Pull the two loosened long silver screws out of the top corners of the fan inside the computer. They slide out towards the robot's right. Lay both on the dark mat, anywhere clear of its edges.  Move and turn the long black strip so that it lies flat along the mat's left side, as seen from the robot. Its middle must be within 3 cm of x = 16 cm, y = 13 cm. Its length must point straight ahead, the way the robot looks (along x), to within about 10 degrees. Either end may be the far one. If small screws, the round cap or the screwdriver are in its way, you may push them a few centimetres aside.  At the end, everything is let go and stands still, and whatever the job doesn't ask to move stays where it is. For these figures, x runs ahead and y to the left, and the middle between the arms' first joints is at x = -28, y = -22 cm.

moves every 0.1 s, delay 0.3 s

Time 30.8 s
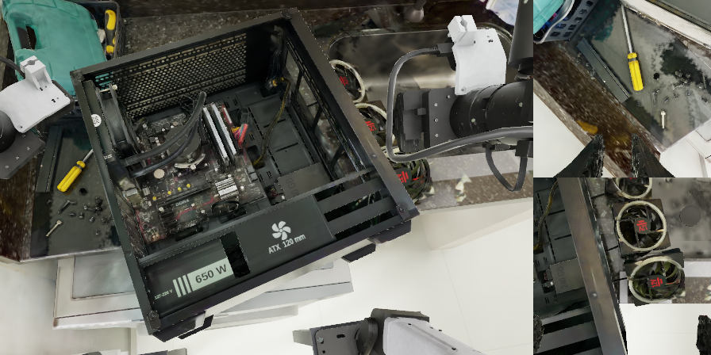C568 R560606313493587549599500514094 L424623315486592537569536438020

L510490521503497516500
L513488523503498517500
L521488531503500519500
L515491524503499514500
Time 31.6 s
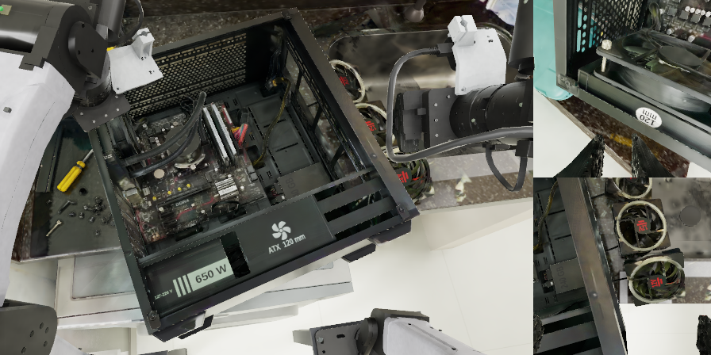C568 R560606313493587549599500514094 L442622329467587536552549430020

L505501516502499512500
L495504511502499510500
L493504512503499509500
L495507513503500508500
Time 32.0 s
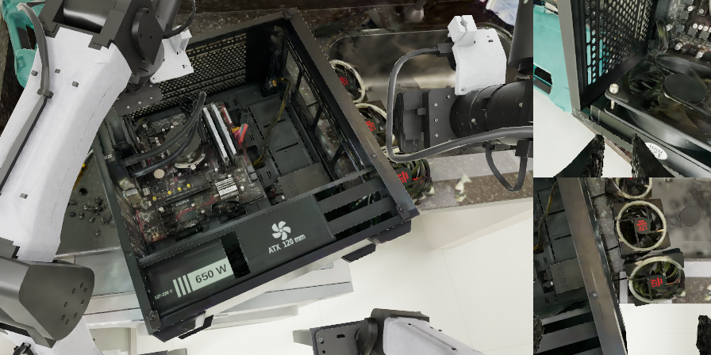C568 R560606313493587549599500514094 L450623336458583536542553427020

L496509513502500507500
L497510513502501507500
L498508515503501506500
L499507515503501506500
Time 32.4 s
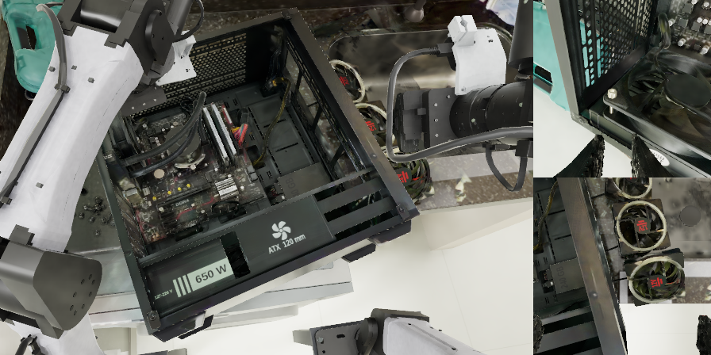C568 R560606313493587549599500514094 L449625337454582534540554426020

L499507515503502506500
L500506515504502506500
L500502514505502505500
L499500512505501505500
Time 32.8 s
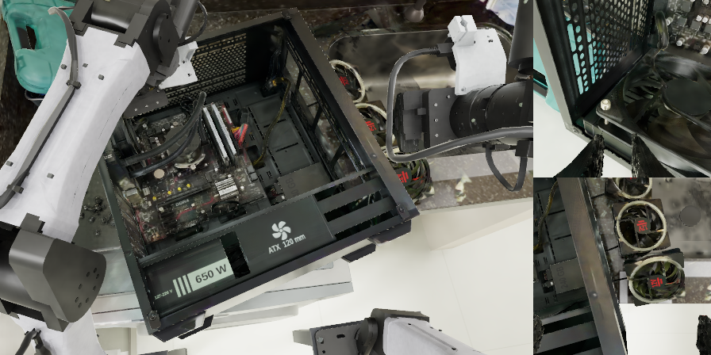C568 R560606313493587549599500514094 L449629338452582532538552424020

L499500511505501504500
L499500511504500504500
L499500510504500504500
L499499510504500504500
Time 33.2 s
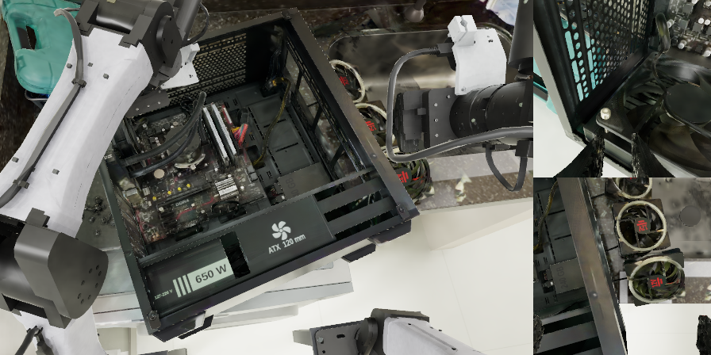C568 R560606313493587549599500514094 L449630339452581533537553423020

L500498509505500503500
L500497507504500502500
L500499504
hold
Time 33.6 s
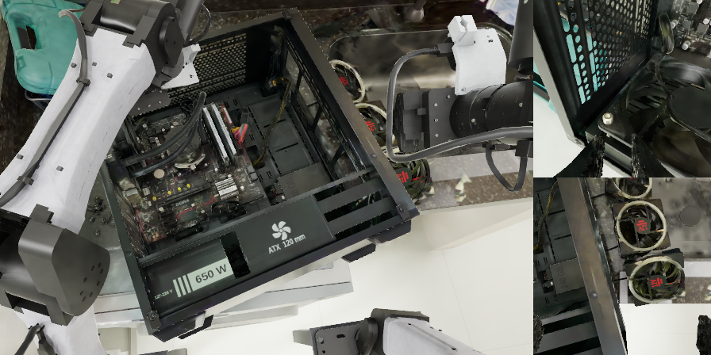C568 R560606313493587549599500514094 L449630340450580534535555424020

hold
hold
L500501499
hold
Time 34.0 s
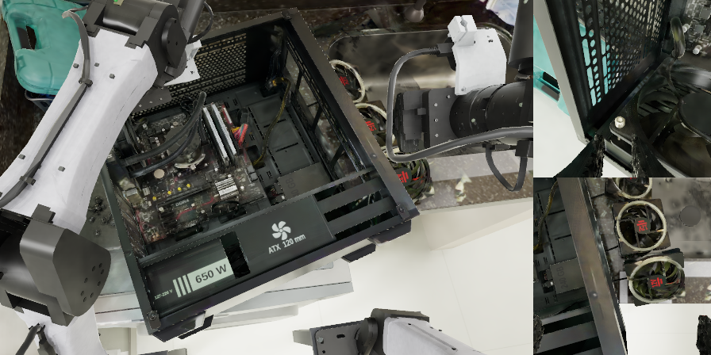C568 R560606313493587549599500514094 L449630342449578536535557426020

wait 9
L497506501
L494511504
L491514506
L490513510
L490510511
L491509511503500499500
L494506509503500498500
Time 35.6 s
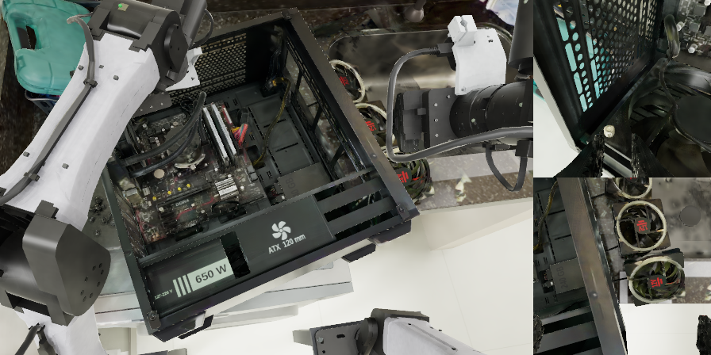C568 R560606313493587549599500514094 L448634342448578534533555424020

L496504508503500498500
L497501507503500498500
L497501506503500498500
L497501505502500498495
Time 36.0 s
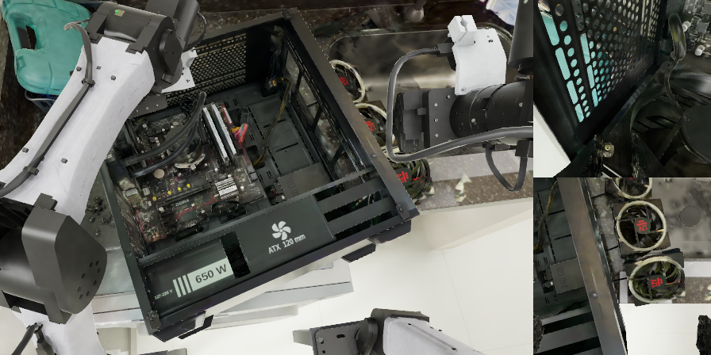C568 R560606313493587549599500514094 L446636343448578535533556424020

L497500504502499498495
L498499504502499498495
L498499504502499498495
L498499503502499498495
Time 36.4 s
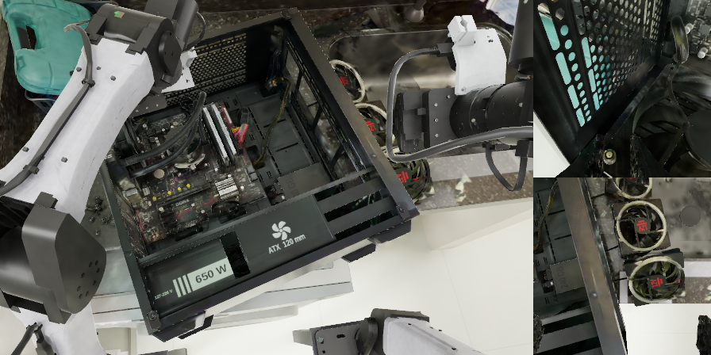C568 R560606313493587549599500514094 L446637344448578535532556424016

L499499502501499498495
L499499501501500499495
L500499500500500500495
L500499499500500500495
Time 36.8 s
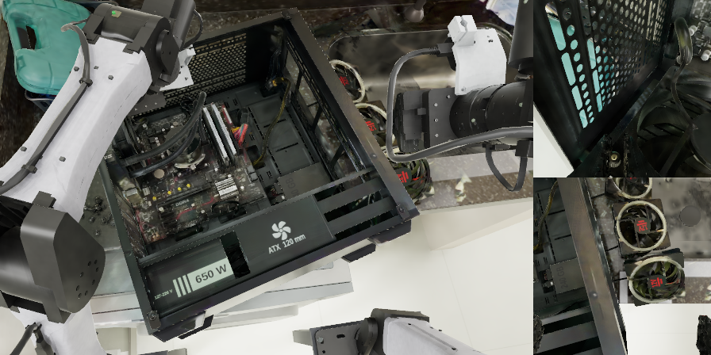C568 R560606313493587549599500514094 L445637345449578536533557425010

L500499500500500500495
L500499499500500500495
L504499501501500499508
L507499503
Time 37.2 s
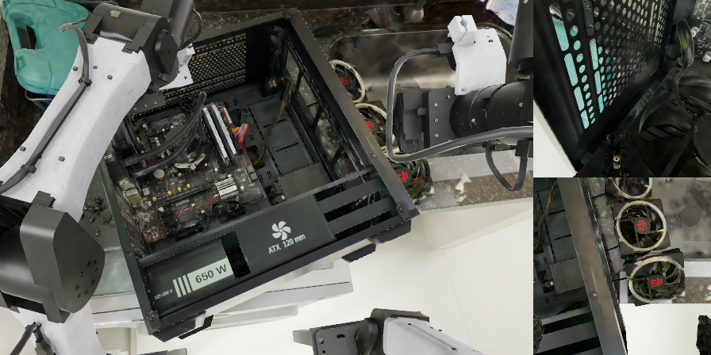C568 R560606313493587549599500514094 L445637345449578536534557425006

L514499506502501498500
L520499509503502497500
L524499512505502496500
L530499514506503495500
L531499515507503494500
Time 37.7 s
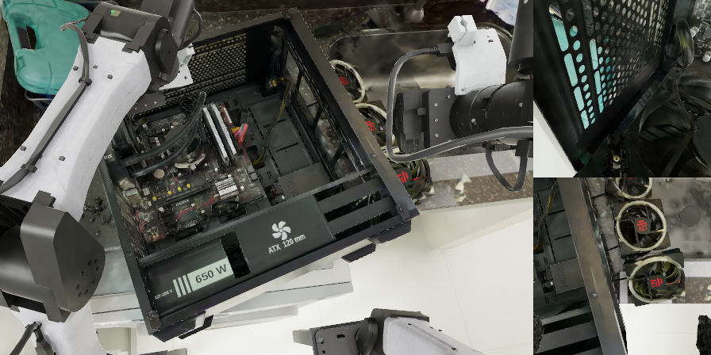C568 R560606313493587549599500514094 L445637345449578536534557425007

L534498517507504494500
L537498518508504494500
L540498519508505494500
L541498520509505493500
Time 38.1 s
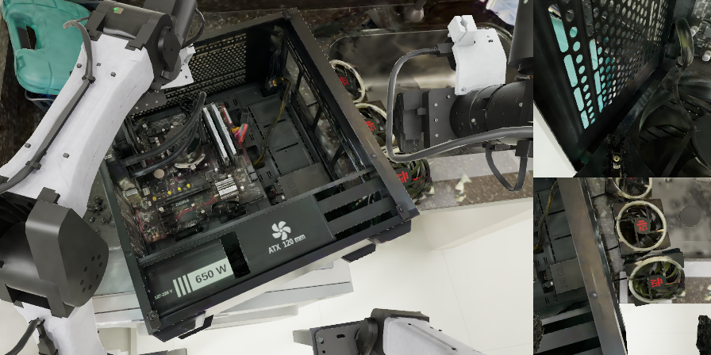C568 R560606313493587549599500514094 L445637345448578535534556425007

L544498521509506492500
L541498519508505493500
L525500513505501496500
L515498510504499497500
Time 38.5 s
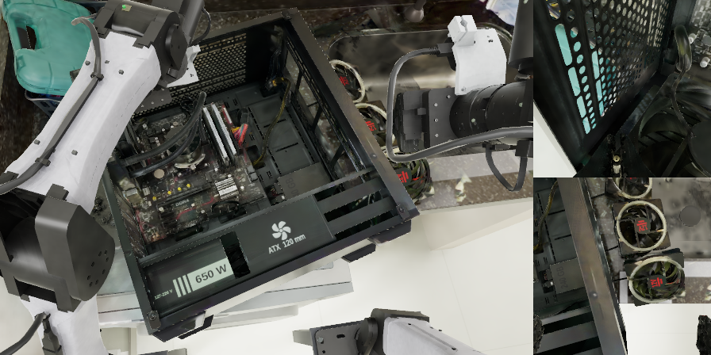C568 R560606313493587549599500514094 L450637347450578537534557425007

L509496506503499498500
L507495503503499499500
L506496501
L505496501
